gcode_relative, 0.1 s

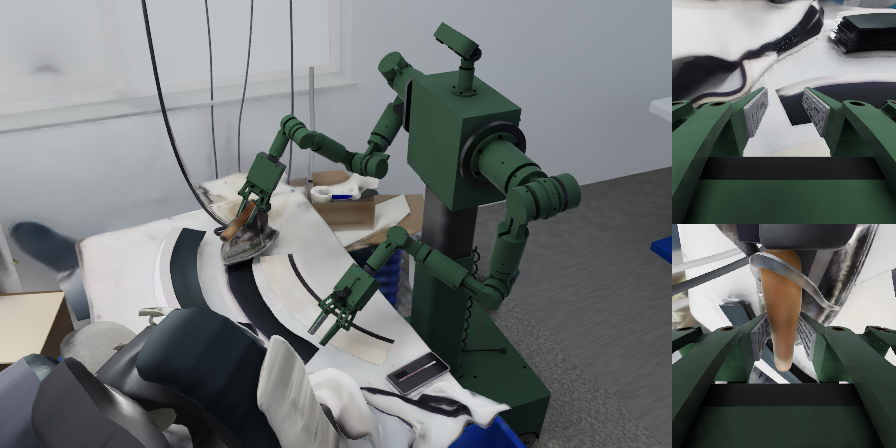R 588 -277 145, 46 -2 -89, -66 65 -36, 33. L 515 248 69, 73 22 -64, 28 -96 0, 44. Camera 906 1477 1316, -28 -78 -56, -94 34 0

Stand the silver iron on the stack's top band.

T1 G91 G1 X5.2 Y16.7 Z-4.4 A0.1 B0.1 C-4.7 S0.0
T2 G91 G1 X0.0 Y0.0 Z0.0 A0.0 B0.0 C0.0 S45.1
